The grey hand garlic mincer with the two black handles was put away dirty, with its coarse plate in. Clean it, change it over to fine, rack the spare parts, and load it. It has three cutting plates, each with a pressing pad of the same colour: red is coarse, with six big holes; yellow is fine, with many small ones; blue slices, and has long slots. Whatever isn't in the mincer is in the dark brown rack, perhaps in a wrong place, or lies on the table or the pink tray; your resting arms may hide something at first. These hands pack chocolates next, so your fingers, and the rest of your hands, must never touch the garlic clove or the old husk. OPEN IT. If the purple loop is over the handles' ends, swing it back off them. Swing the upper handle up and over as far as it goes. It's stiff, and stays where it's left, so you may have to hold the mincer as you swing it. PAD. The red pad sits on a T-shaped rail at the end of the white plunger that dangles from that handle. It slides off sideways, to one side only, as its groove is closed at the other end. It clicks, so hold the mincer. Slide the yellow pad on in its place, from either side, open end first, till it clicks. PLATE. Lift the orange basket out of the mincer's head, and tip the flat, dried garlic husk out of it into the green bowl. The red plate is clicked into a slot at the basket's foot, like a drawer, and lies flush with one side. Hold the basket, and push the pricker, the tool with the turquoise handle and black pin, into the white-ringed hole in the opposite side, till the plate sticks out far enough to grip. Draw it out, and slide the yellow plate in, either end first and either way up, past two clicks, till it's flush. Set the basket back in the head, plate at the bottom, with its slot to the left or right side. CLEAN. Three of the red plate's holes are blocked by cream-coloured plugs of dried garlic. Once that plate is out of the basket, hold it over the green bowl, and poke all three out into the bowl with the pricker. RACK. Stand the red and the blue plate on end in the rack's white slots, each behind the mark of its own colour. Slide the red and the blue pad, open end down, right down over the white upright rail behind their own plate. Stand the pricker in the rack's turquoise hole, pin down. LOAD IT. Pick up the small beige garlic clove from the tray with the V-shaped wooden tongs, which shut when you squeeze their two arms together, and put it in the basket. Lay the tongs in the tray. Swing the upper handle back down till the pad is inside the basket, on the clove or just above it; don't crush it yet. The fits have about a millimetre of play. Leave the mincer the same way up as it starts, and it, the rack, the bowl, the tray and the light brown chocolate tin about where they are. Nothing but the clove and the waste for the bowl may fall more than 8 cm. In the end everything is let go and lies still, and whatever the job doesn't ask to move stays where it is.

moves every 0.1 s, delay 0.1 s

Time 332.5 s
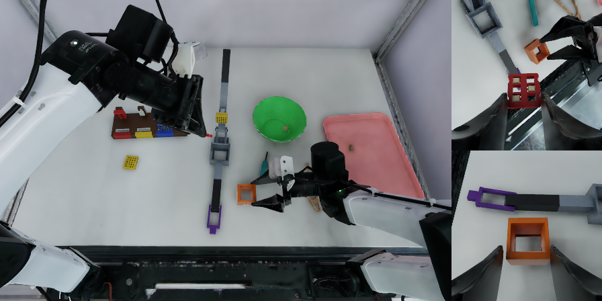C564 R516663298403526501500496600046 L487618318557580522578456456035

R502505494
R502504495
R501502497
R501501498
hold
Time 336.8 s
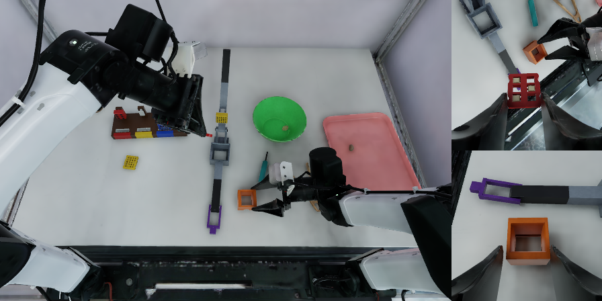C564 R517668296403525500499498600046 L487618318557579522578456455035

R500501500499501499516
R500501500499500500514
R499498498
R498496498
R498495498
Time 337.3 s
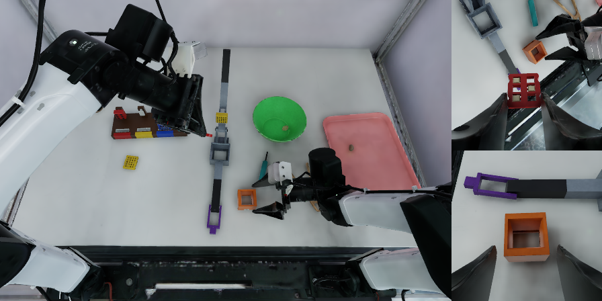C564 R518670297404528502501498600060 L487618318557579522578456455035

R498495498
R498495498
R498495498
R511493499499499501500
R525490500
R526489502498501498476
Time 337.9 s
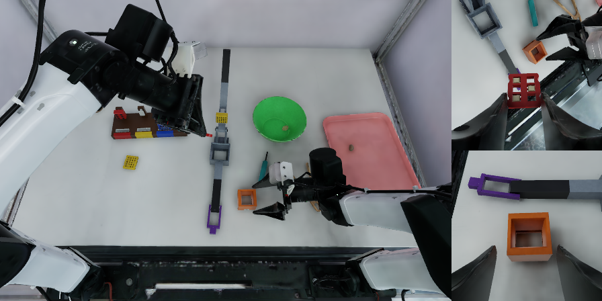C564 R519669297404527501501500600060 L487618318557579522578456455035

R518489501498500497476
R507493497494500495483
R504497495491501493500
R504496500490504491500
R505495506491507489500
